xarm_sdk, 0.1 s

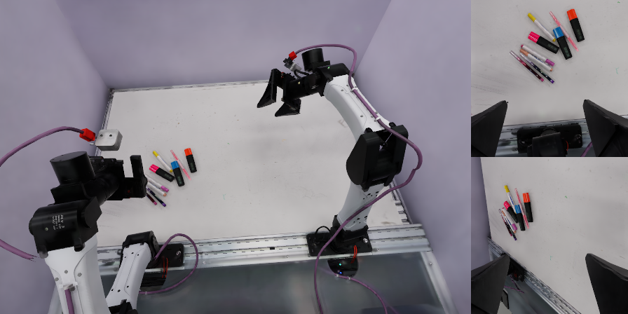R 407 -112 228, 32 68 -66, 10 -72 -69, 88. L 149 300 295, 74 -5 -67, -7 -100 0, 88. Camera -137 27 889, 48 -2 -87, -7 -100 -2
right.set_servo_cartesian([407.0, -111.8, 227.9, -133.8, -17.6, -9.2])
right.set_gripper_position(850)
left.set_servo_cartesian([148.7, 299.6, 295.3, 179.9, -48.0, -4.0])
left.set_gripper_position(850)

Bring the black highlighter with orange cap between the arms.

right.set_servo_cartesian([408.2, -103.0, 231.7, -131.2, -14.5, -8.0])
left.set_servo_cartesian([149.0, 297.5, 303.2, 180.1, -49.6, -5.2])
